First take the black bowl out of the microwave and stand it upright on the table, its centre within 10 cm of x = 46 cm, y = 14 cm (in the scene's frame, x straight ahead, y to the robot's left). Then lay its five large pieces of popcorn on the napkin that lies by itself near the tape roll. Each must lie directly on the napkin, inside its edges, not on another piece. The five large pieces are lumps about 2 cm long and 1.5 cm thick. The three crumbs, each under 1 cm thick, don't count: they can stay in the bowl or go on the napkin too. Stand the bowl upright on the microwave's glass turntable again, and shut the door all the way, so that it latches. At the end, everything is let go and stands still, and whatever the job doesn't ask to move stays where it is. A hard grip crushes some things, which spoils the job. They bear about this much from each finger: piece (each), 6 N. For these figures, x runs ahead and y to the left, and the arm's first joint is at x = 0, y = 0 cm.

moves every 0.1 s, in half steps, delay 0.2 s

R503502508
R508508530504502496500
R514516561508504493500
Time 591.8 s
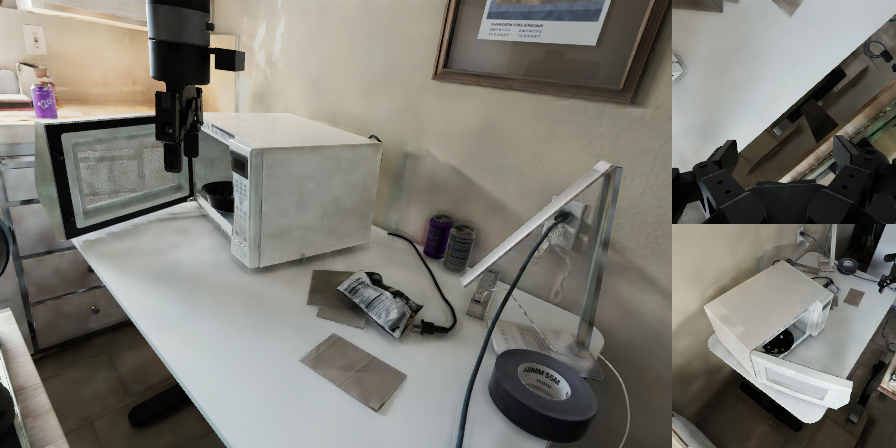C522 R450541389498600500509500400085

R515526597511506489500
R509536630513508489500
R493542655519508489500
R472550676524510492500
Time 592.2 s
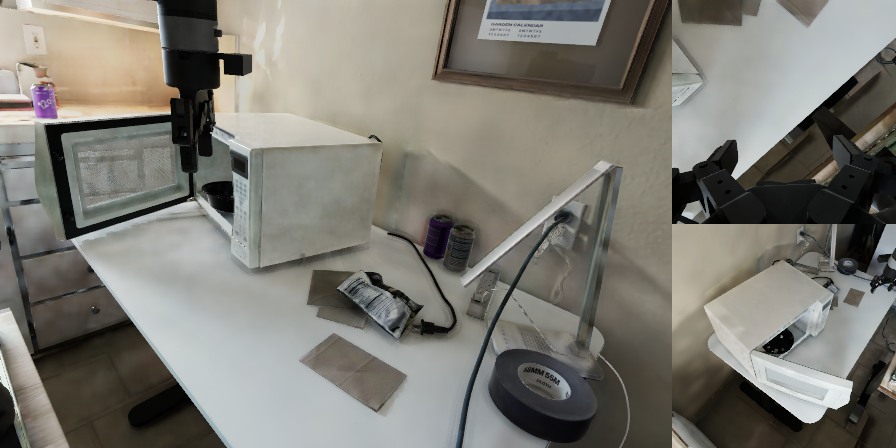C522 R453544401504600505507504400085

R445556688528510494500
R419562692528510498500
R393564684530508502500
R373562667529506508500
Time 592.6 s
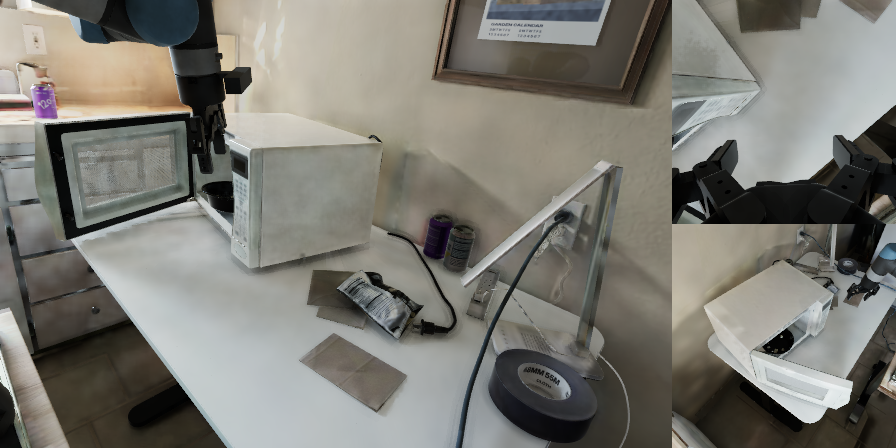C522 R448551433510598520501520402085

R360560646527504510500
R360554620523504512500
R370548593519502513500
R394540564515502511500
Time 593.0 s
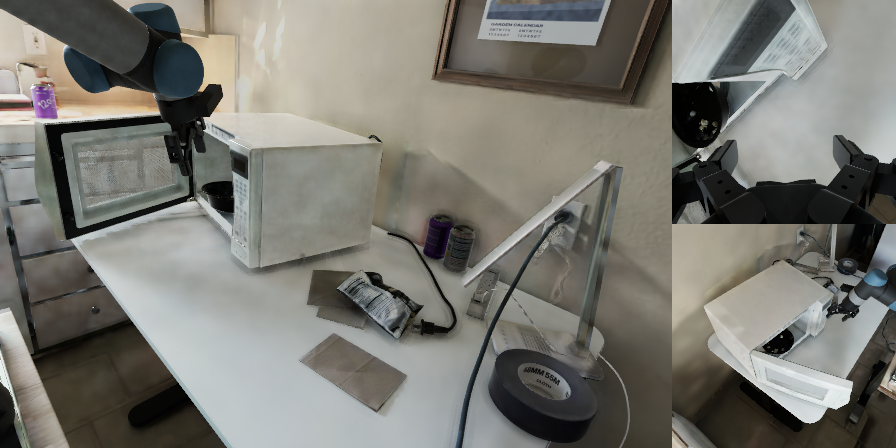C522 R426561463508593537497537407085

R430530535509500507500
R467518512
R488510499
R496508496
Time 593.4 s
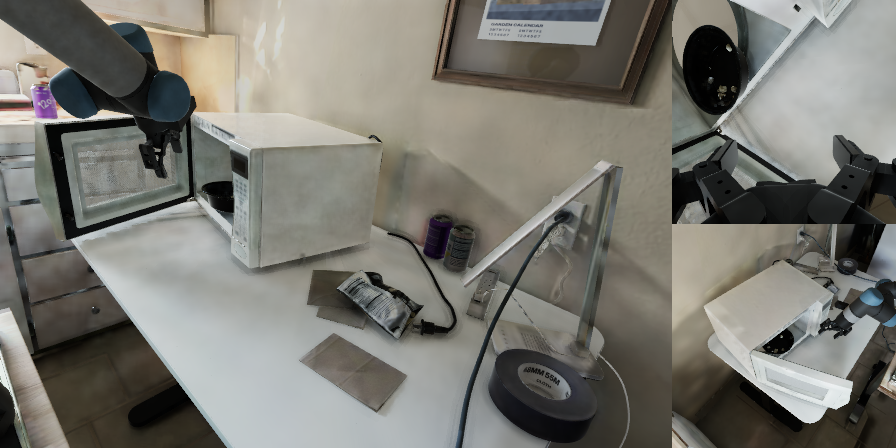C522 R410566475504589546494546411085

R496508496
R496508496
R496506496
R498504498
hold
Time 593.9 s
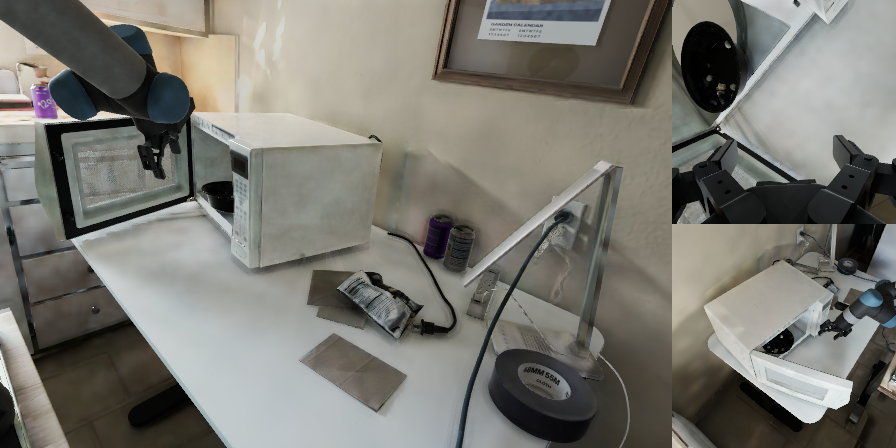C522 R409567475503589545493546411085

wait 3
R505506510500502498500
R517518541504510496500
R536536582510520493500
R548556619518530493500
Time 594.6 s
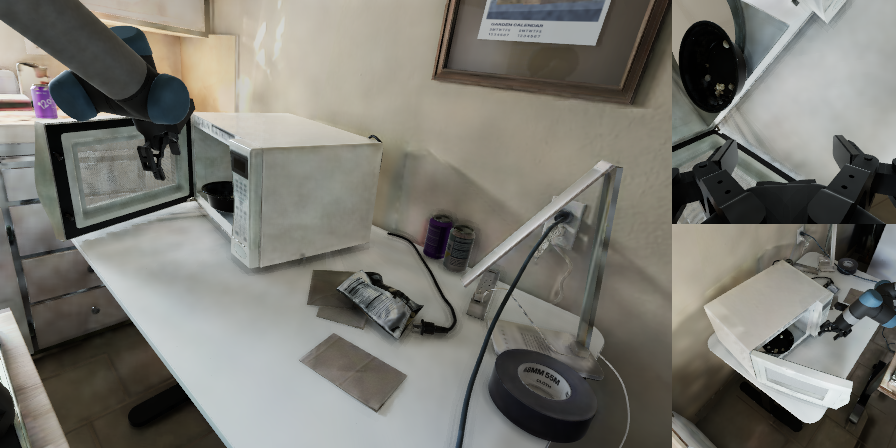C522 R409568475504589545493545411085

R554574639524536492500
R550590641528540492500
R541596629530540494500
R530594606528536496500
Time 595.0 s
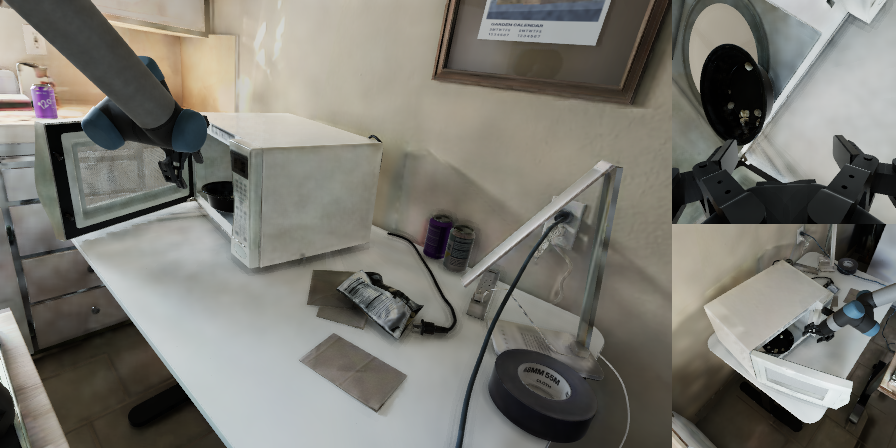C522 R417579496517583553479555419085

R520580579524528496500
R511554547516518497500
R506522522508508499500
R503502508
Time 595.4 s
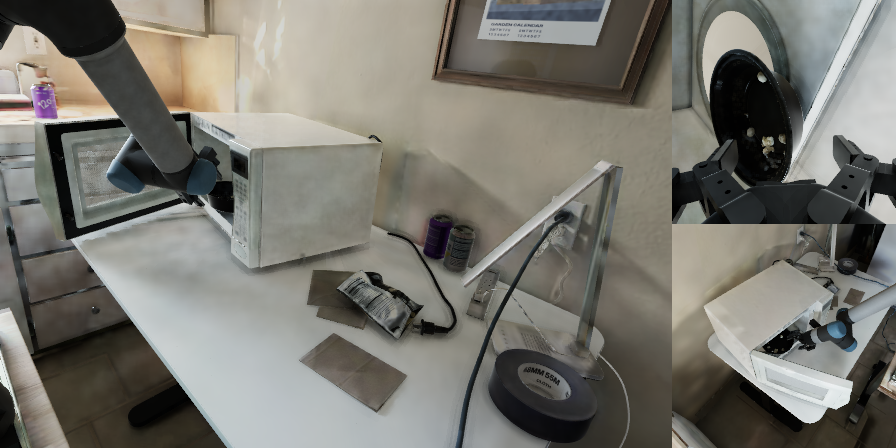C522 R422595513530574560466567435085

R502496504
R504494504
R504494502
R504496502
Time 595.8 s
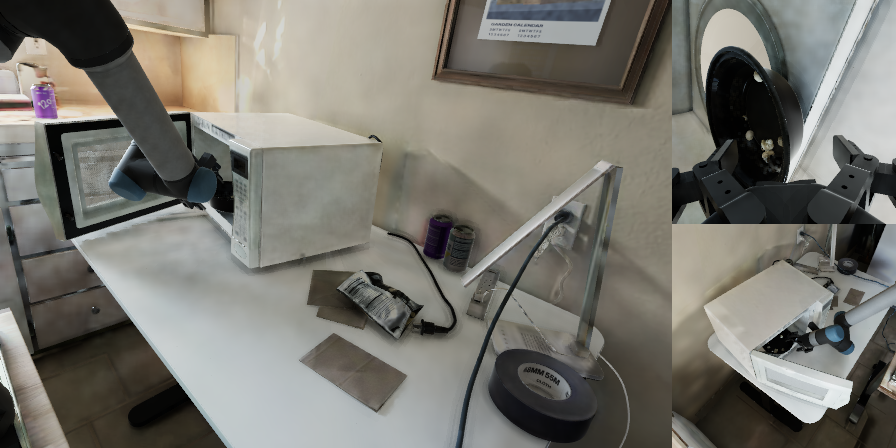C522 R422597515531573561464569437085

R504498502
R502498502
R502500500
hold
R502498500500500500460
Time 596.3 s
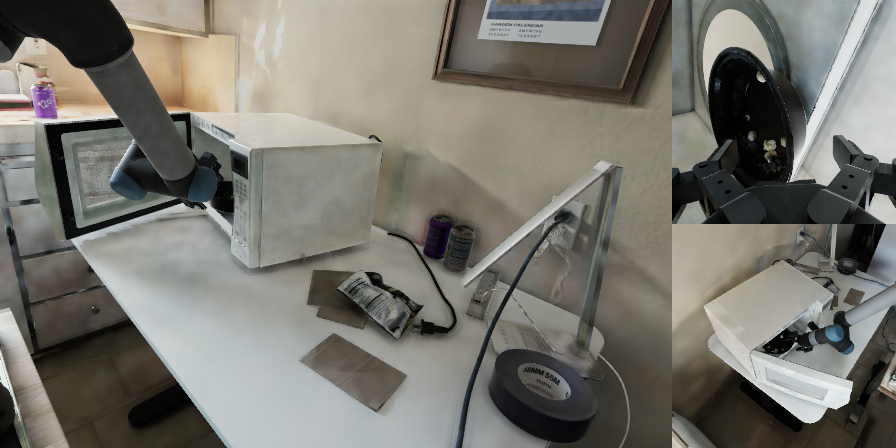C522 R422596515532572561464569437085

R504498502500500500460
R504498502500500500460
R502498502500500500460
R500498500500500500460
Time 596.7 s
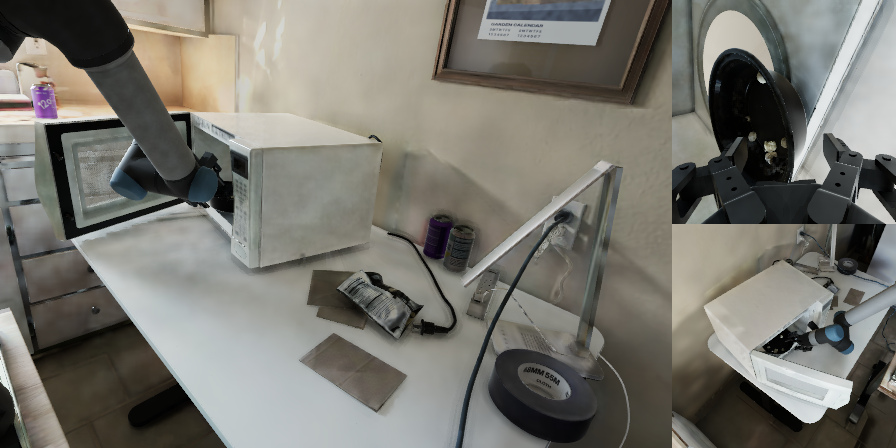C522 R423596515532572561464569437061

R500498500500500500460
R500498500500500500471
R500498500500500500486
R500498500500500500490
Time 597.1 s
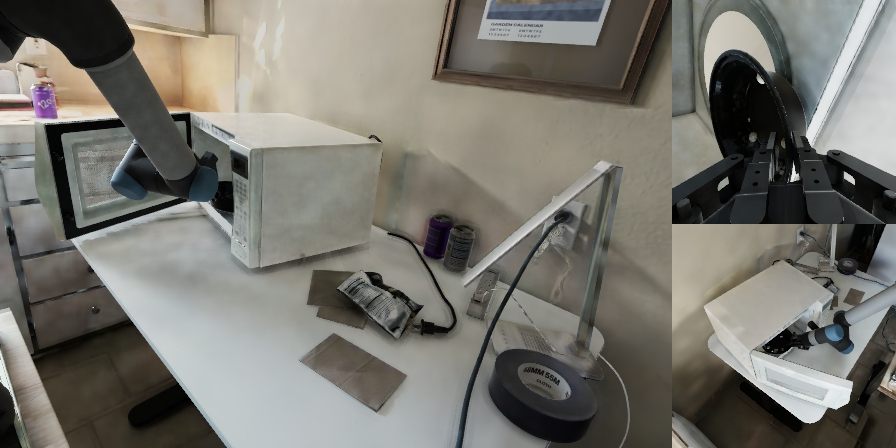C522 R423596515532572561464569437012

R500498500500500500490
R500498500500500500490
hold
R489482493
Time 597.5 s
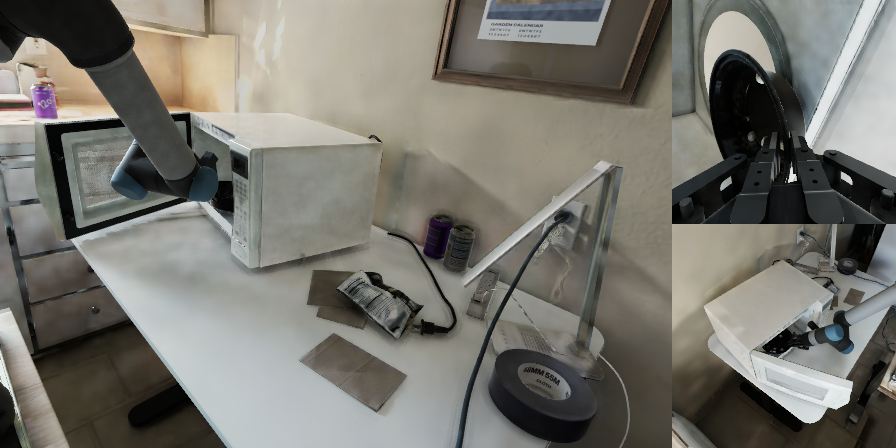C522 R423596515532572561464569437010

R481468487
R471452460500484500490
R470450438500470500490
R468446420498458498490
R470446422498458498490
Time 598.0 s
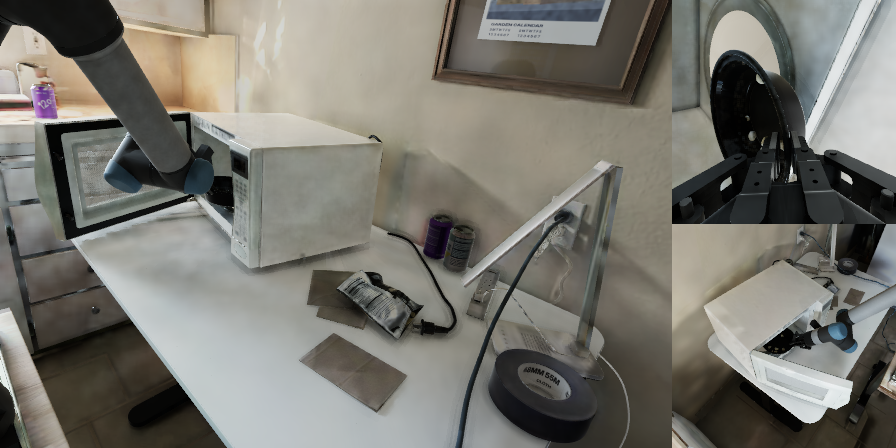C522 R420590512529573563467569435010

R470446422498456498490
R470448420498456500490
R470448420498458500490
R470448420498458500490
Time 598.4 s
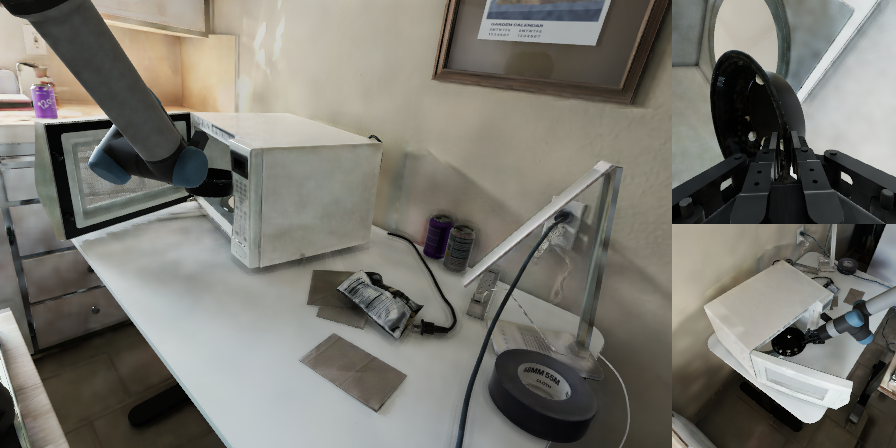C522 R414580498512573567486568428010

R470448420498458500490
R470448420498458500490
R470450420498458500490
R470450420498458500490
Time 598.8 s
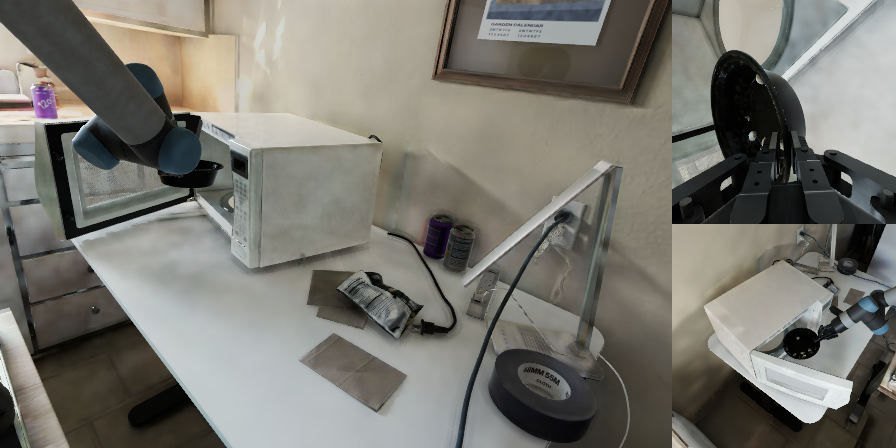C522 R409571484494574567506567426010

R470450418498456500490
R470448418498458500490
R470448420498458500490
R470450420498458500490
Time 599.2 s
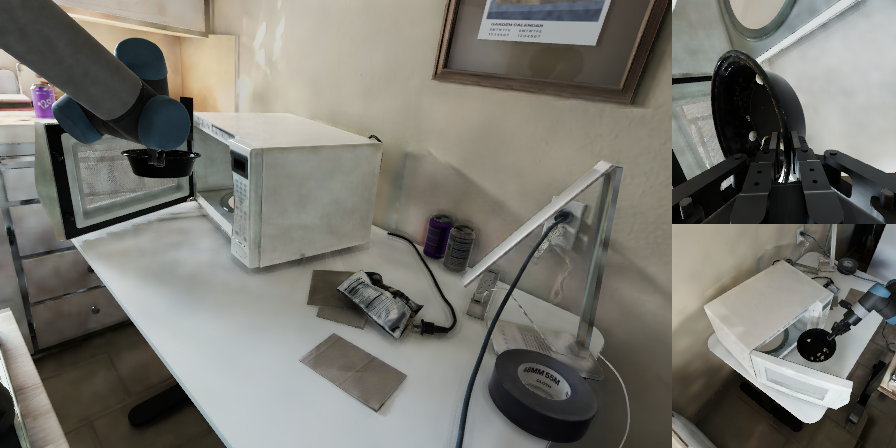C522 R404561469476575562525566430010

R470450420498456500490
R470448420498456500490
R483464451498472498490
R492484478500488498490
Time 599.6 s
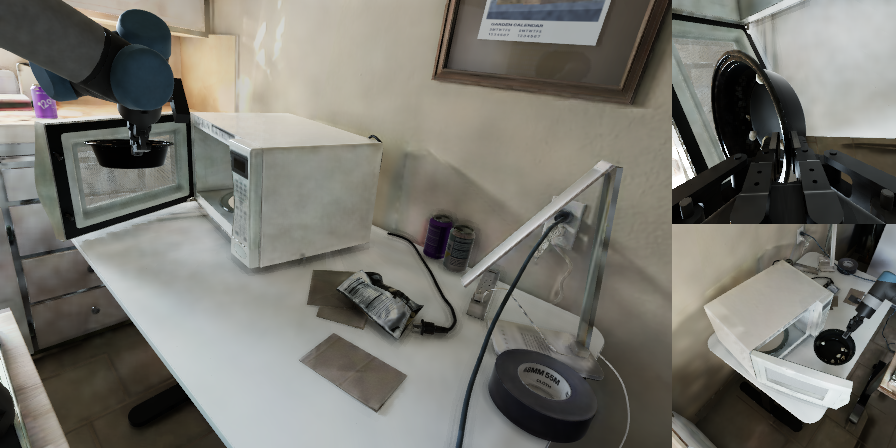C522 R398552455461576552543565438010

hold
hold
hold
hold
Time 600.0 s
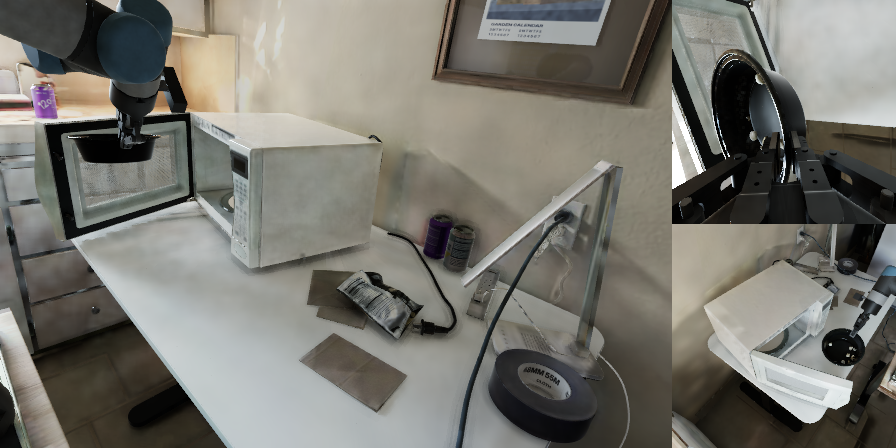C522 R397548450457576549549565441010

hold
R512514499
R546548495500504502490
R593596483500506504490
R632640465502510506490
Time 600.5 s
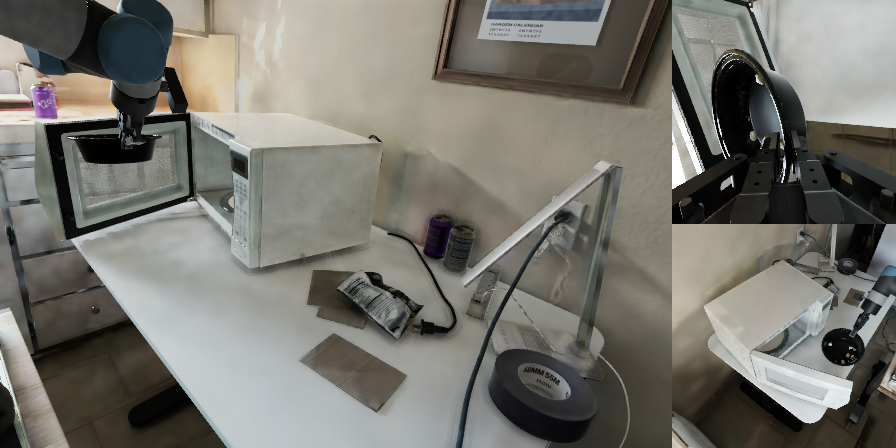C522 R398550450457576549549565442010

R648666439504512506490
R646676415509514507490
R629672397511516507490
R602656389515518507490
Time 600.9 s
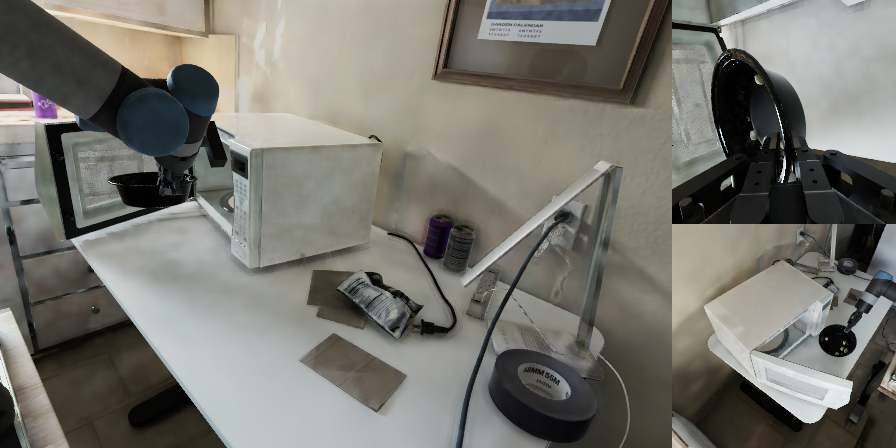C522 R421574443458574553543568440010

R573634393516518505490
R546602409516518503490
R525572430514514503490
R511542455508510501490
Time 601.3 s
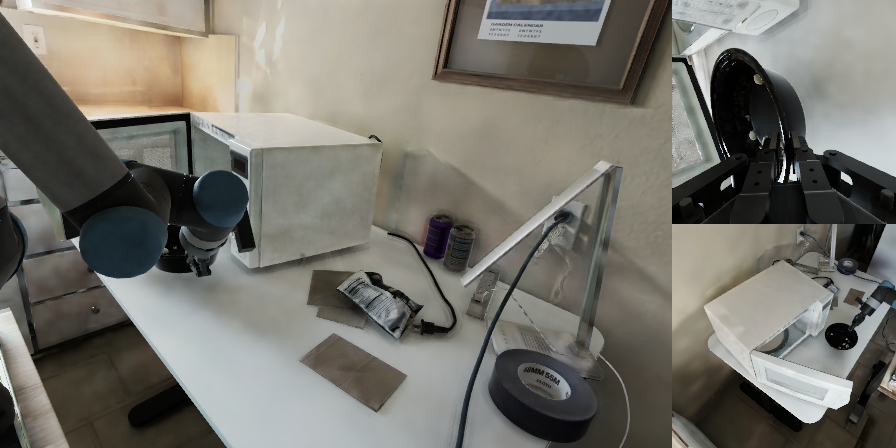C522 R439600424462567564534574442010

R503518482
R498506496
hold
hold
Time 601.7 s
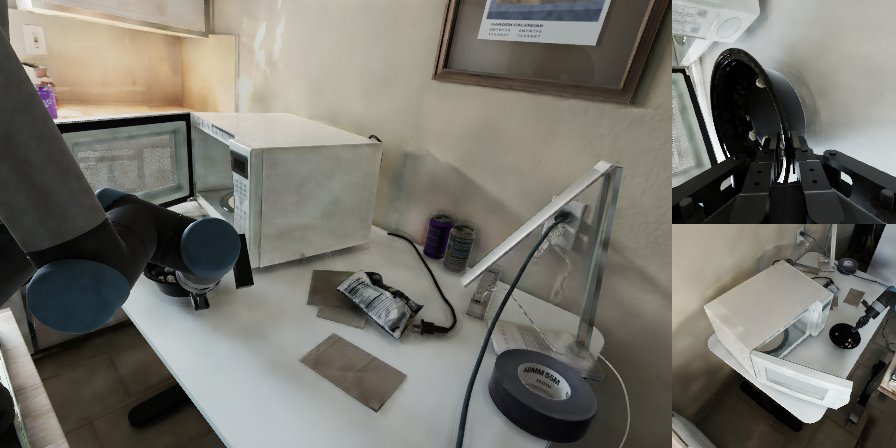C522 R441608417465564569531577444010

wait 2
R496508500498500502490
R492522503492500501490
R490528505490500501490
R492520503492500501490
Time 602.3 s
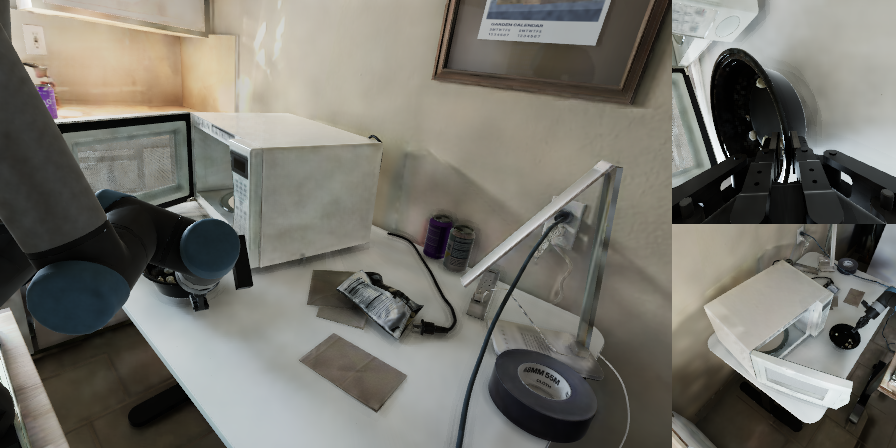C522 R441609417465564568530577444010

R496508500
hold
hold
hold
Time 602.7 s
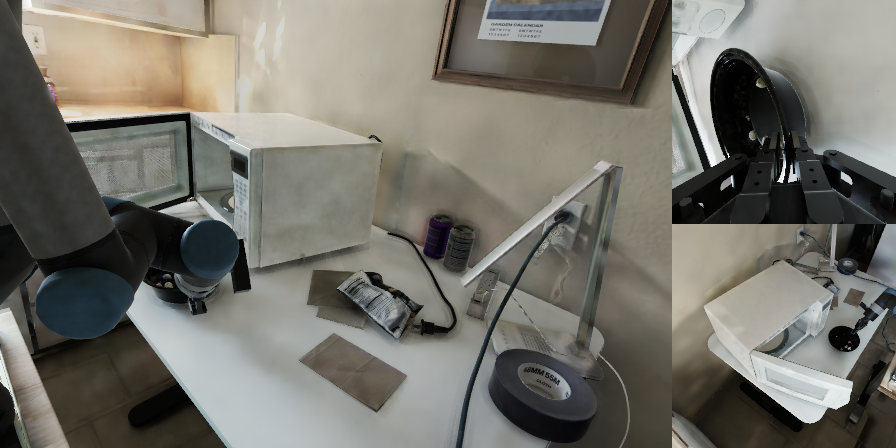C522 R440612417465566566530575441010

R498500500500500500537
R498500500500500500537
R500500500500500500537
R500500500500500500526
R500498500500500500514
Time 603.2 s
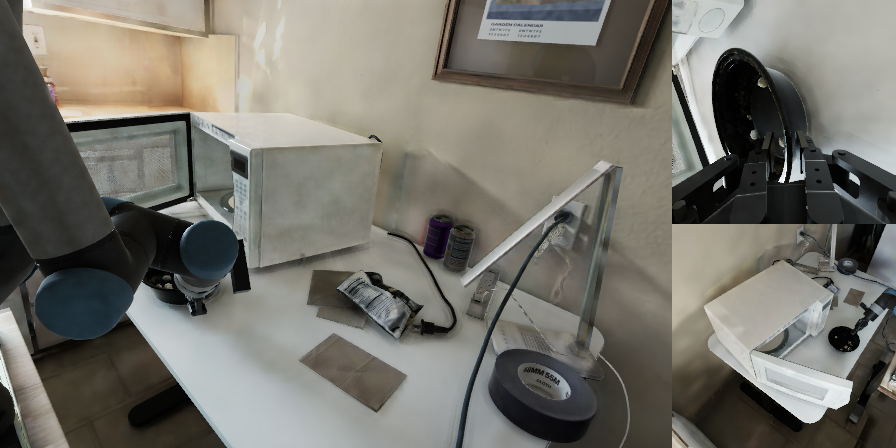C522 R440612417465566566530575441027

hold
R515482491500490498500
R531466482498482498500
R546450475498476496500
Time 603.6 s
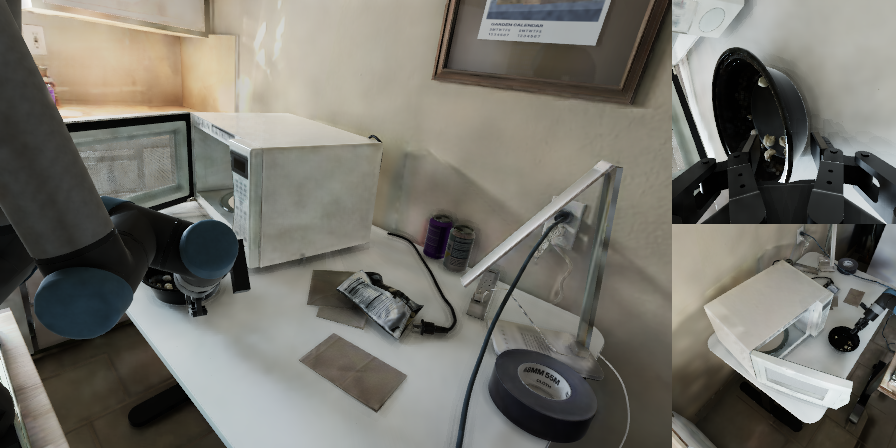C522 R440611417464566566530575441047

R546450473498478496500
R531466482500486496500
R515484491500494498500
R504498500
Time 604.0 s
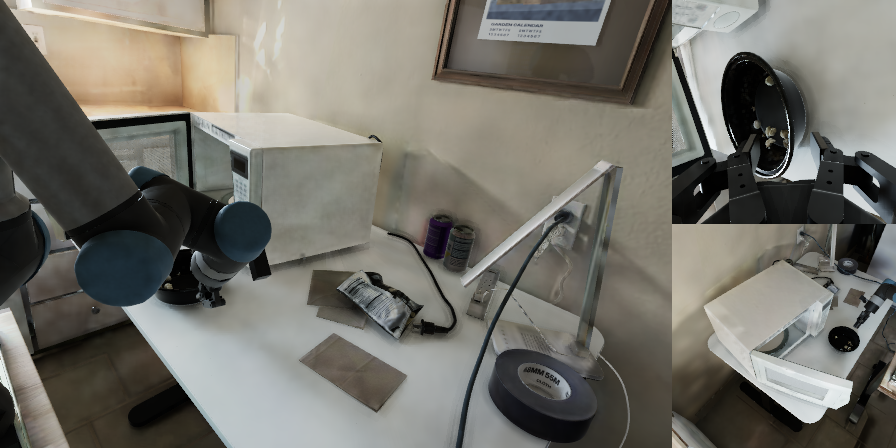C522 R446604413457568560539574444047

R504498500
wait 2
R497516516500494498500
R481550547500484498500
R472566560500478500500
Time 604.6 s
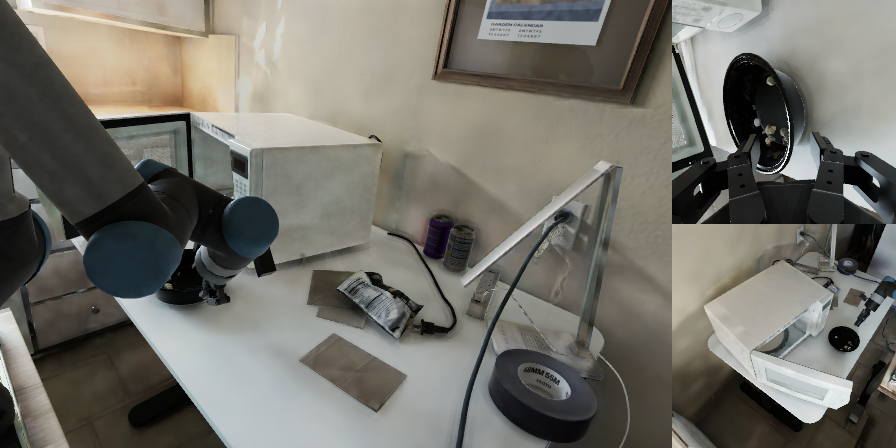C522 R447603412456568559540573445047

R477546542500486502500
R493514513
hold
hold
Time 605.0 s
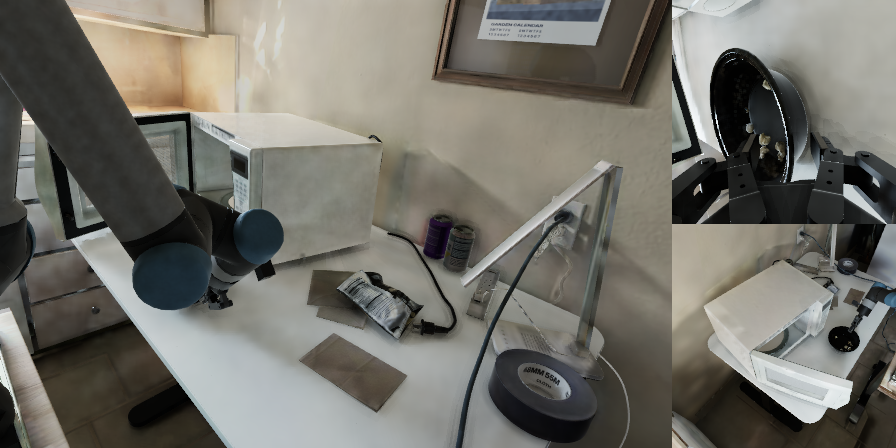C522 R443612420451568554545573449047

hold
R498502504500500500460
R496502506500500500460
R496502504500500500460
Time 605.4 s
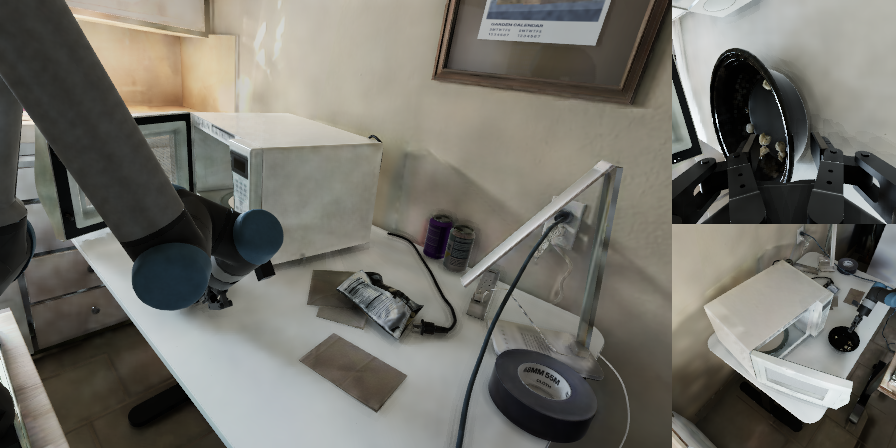C522 R443612420451568555545573449046

R498500502500500500469
R498500500500500500485
R498500500500500500490
R498500500500500500490
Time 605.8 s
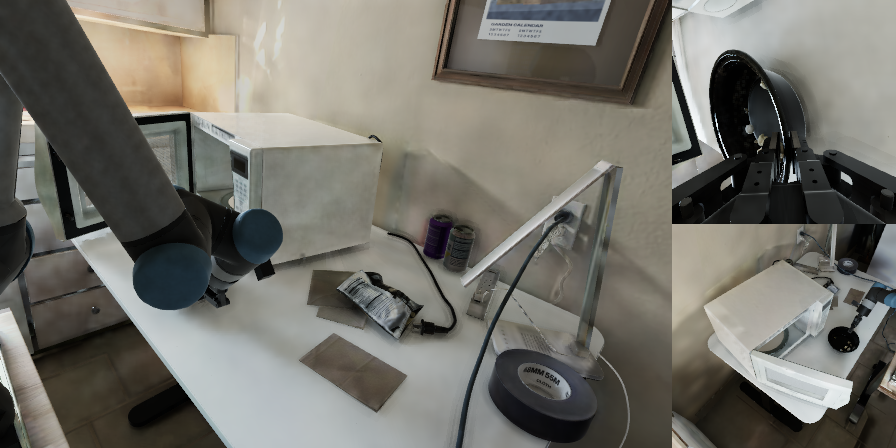C522 R443612421451568555545573449010

R500500500500500500490
R500490500
R500478500
R508464493492510495490
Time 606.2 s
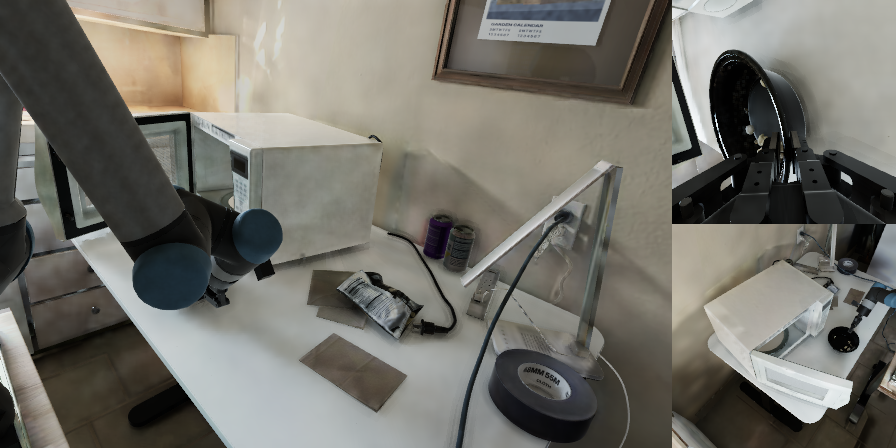C522 R443612421451568555545573449010

R515458487481520487490
R521454482473528484490
R521454482471528484490
R521454480473528486490
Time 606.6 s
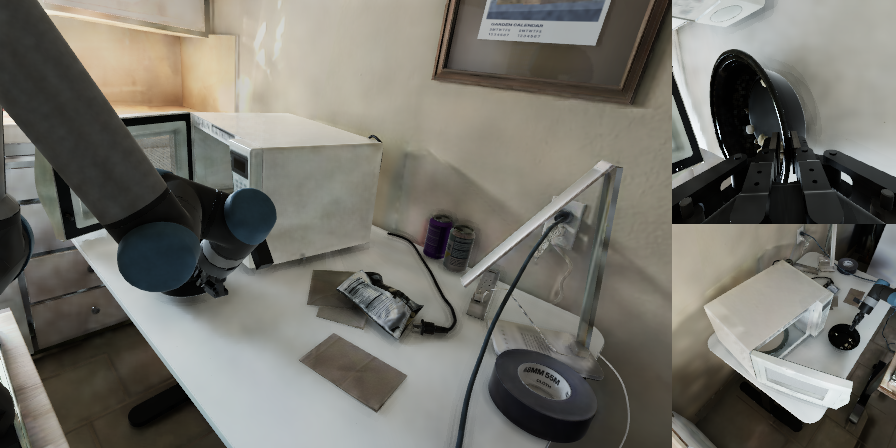C522 R445606419458574553544567441010

R521454480473528484490
R521454480473528484490
R519454481471528484490
R521454480473528486490
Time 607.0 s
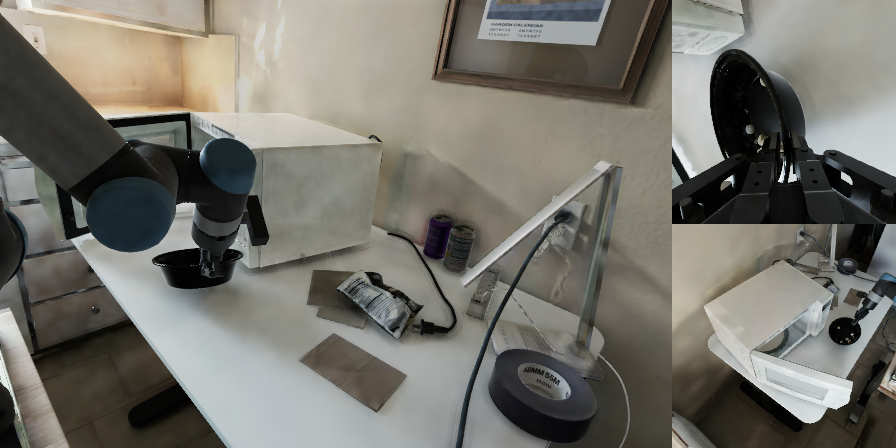C522 R448598416475586545537552423010

R521454480473528486490
R515470489483518489490
R508484495492508495490
hold
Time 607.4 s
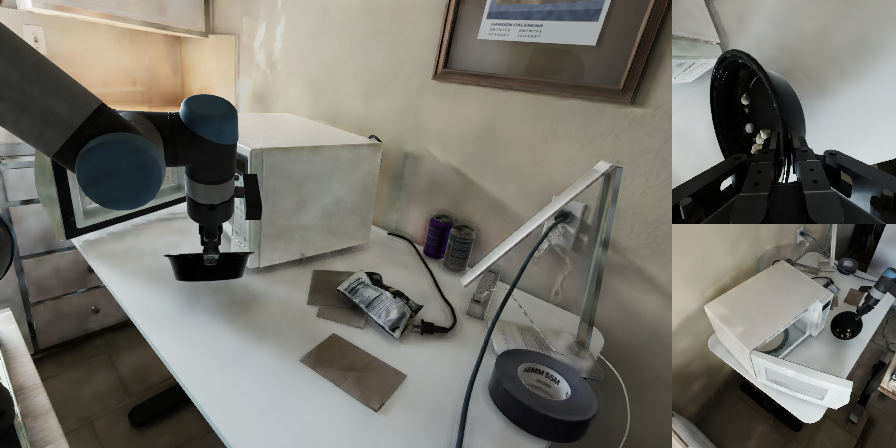C522 R452590412489594533527535410010

hold
hold
hold
hold
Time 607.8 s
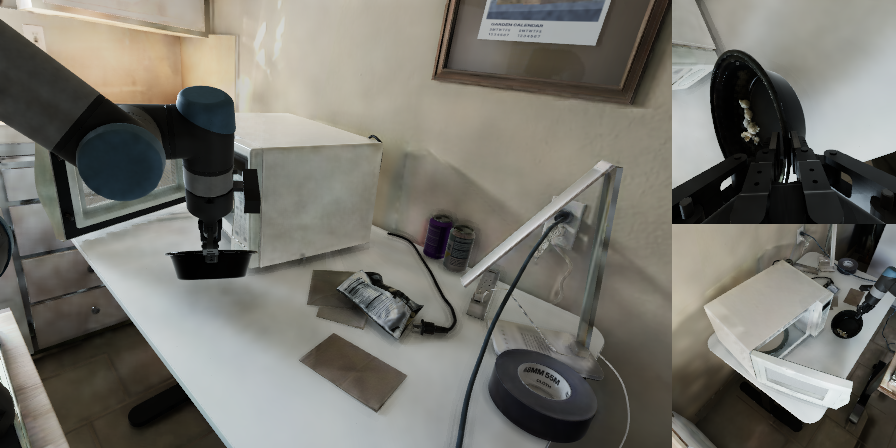C522 R452589412491595531526532409010

R520498493496506500490
R568494469482522503490
R635488430465546509490
R689480388447568512490
R714474353439580510490
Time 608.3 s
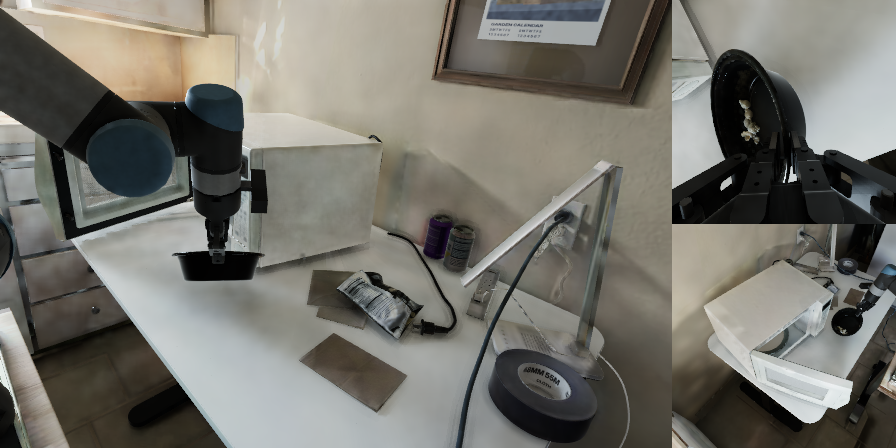C522 R459588409492596526518527405010

R711468331436580508490
R686466326440574506490
R646468347450560504490
R593478395466540502490
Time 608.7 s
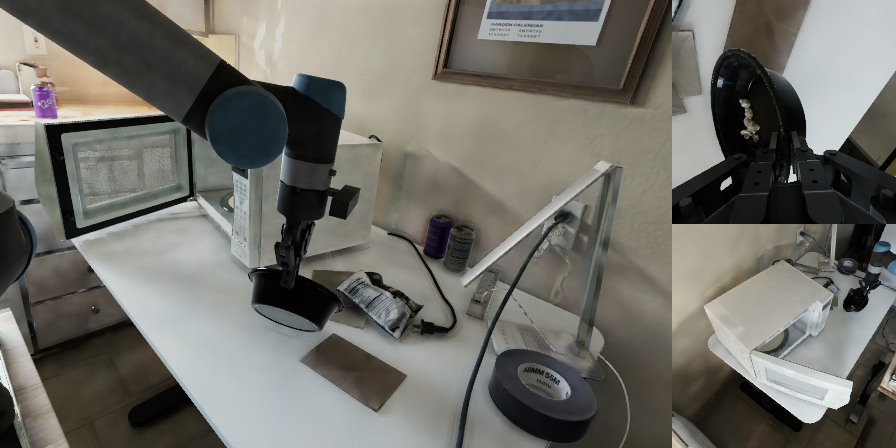C522 R495583384491599493472491405010

R543492449486518501490
R511500485496506500490
R500504496
hold
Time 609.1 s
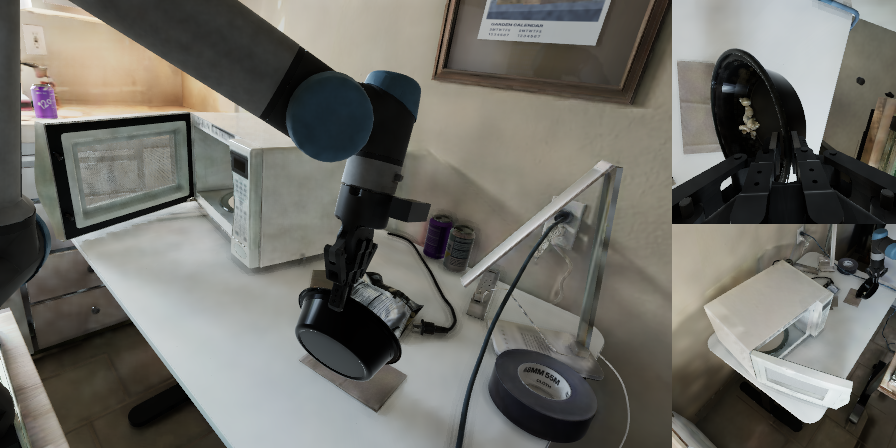C522 R511579367487596477451473417010

hold
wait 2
R502502504496500504490
R511502515487502511490
R522502531475502520490
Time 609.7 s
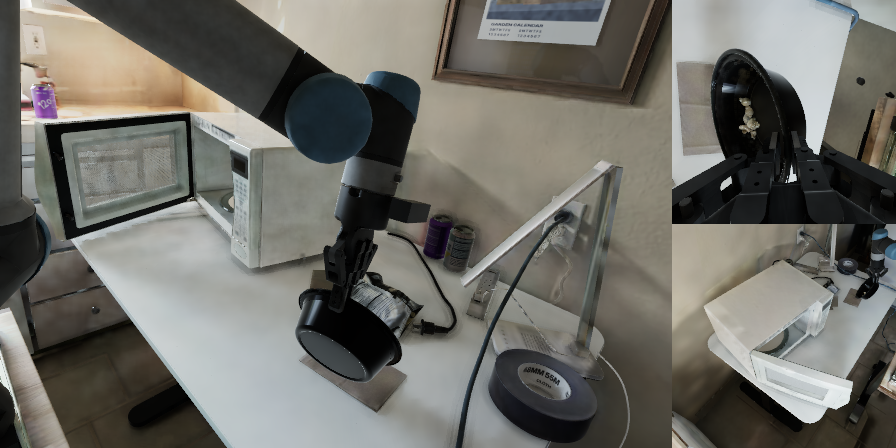C522 R511579367486596477451473417010

R531504544464502525490
R534502550460498523490
R530504550463496519490
R521502537475496512490
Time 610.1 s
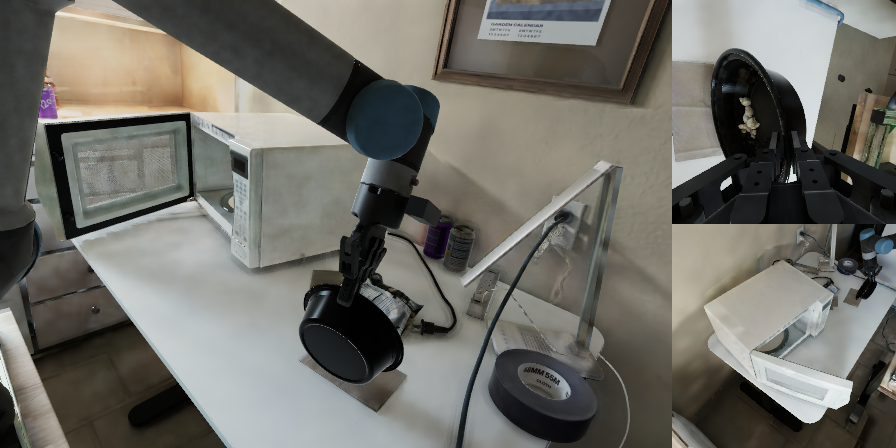C522 R515579372475589462454455423010

R509502519486498505490
R502500506
hold
hold
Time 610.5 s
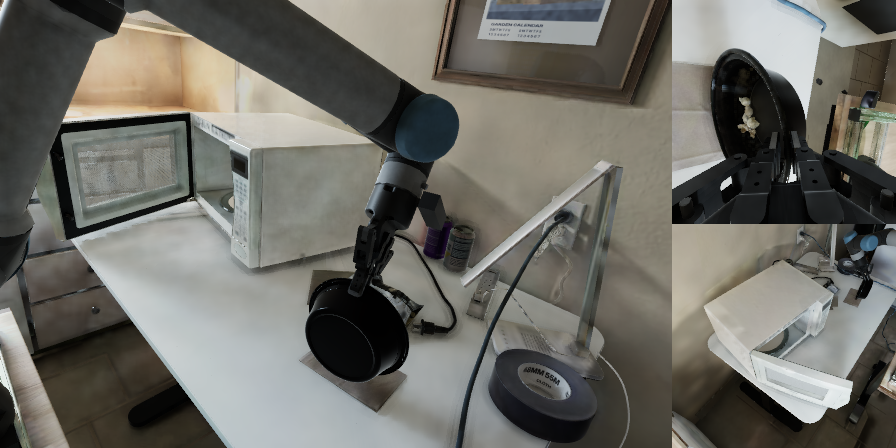C522 R518580377470581449459441430010

hold
R501500508498500502490
R503500512494500504490
R505500514492500507490
R505500512492500505490
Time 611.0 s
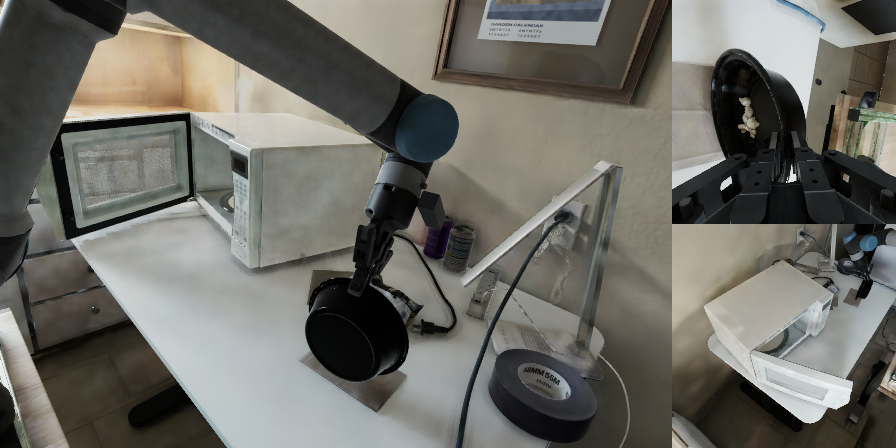C522 R518580378470580448460440431010

R503500510492500505490
R503500510492500503490
R503500508494500502490
R505500508494500502490
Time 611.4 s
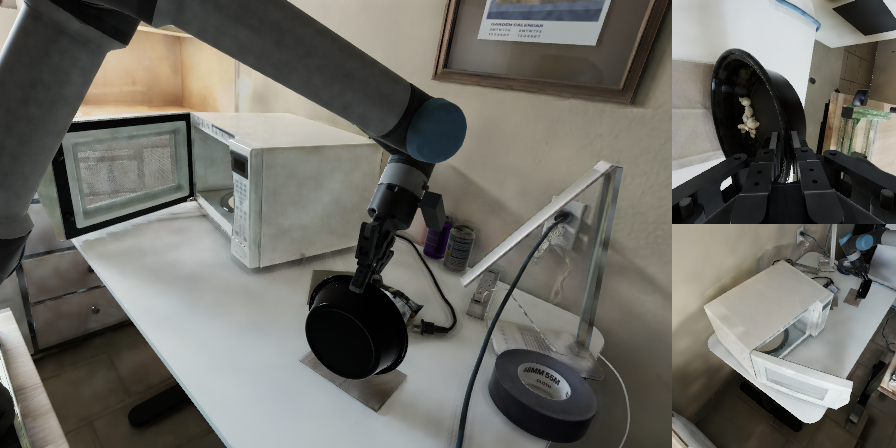C522 R519580380467576444461435434010

R504500506494500504490
R504500506492500505490
R502500506494500504490
R502500506494500502490
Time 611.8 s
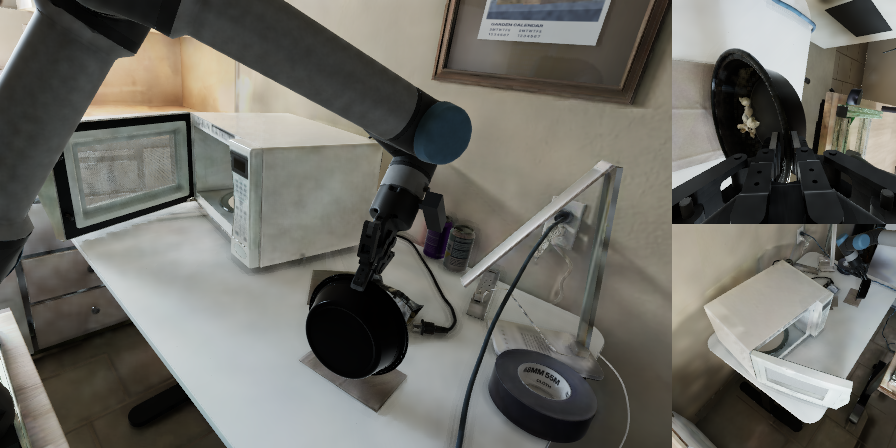C522 R519580381465574442463432437010

R502500506494500502490
R502500504494500502490
R504500504490500505490
R504500504488500507490
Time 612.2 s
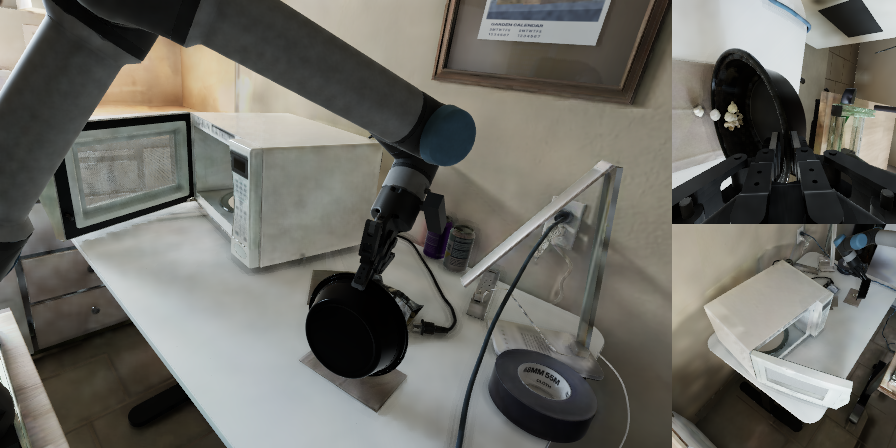C522 R520580382464571439464429439010

R504502506487500509490
R502502504490500507490
R502502502490500505490
R502502502488500505490
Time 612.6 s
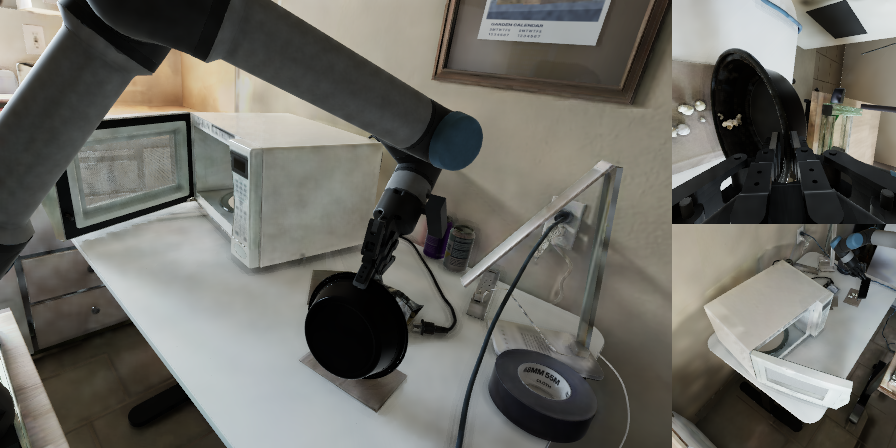C522 R520580382461565435467424444010

R502504504486500507490
R502504504490500505490
R500502502
hold
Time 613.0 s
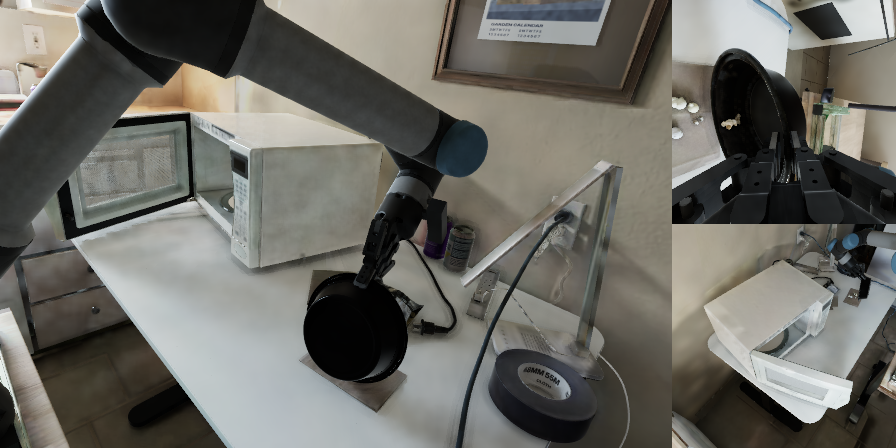C522 R520580383459559430470419450010

hold
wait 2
R497500508498500502490
R495500514
R493500521496500502490
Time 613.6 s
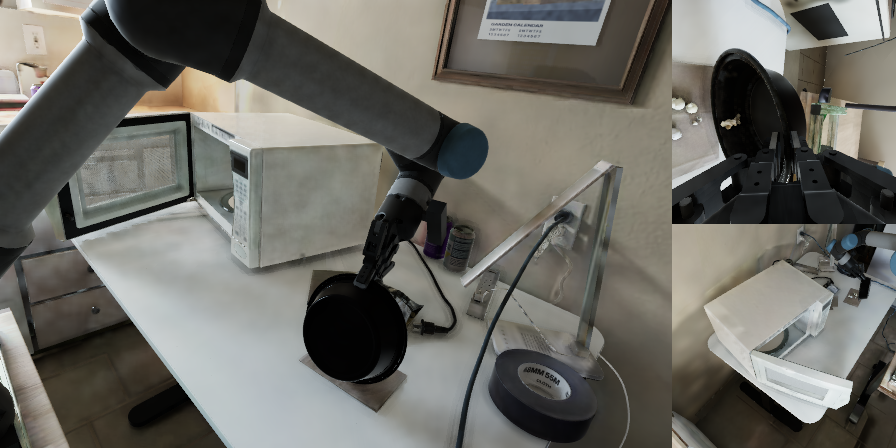C522 R520580383458558430470418451010

R493502519
R493502519496502502490
R495502512
R499502510496500502490
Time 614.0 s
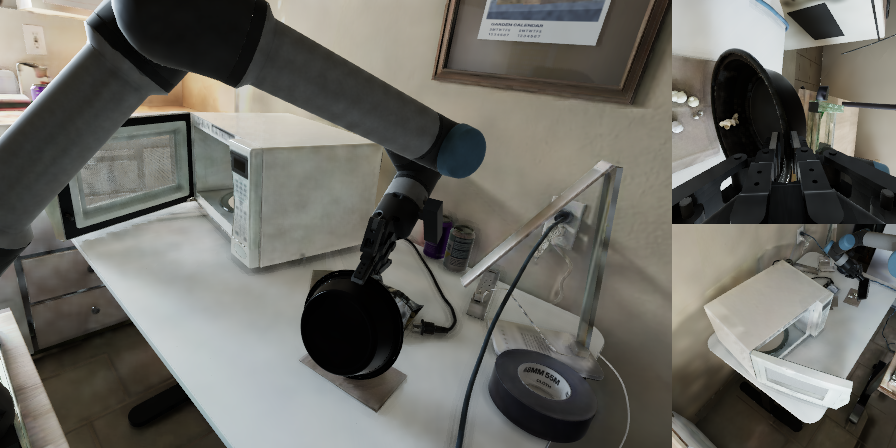C522 R519580386458556428471417452010

R503504510494500504490
R503504512492500505490
R503504512494500504490
R501504510494500502490
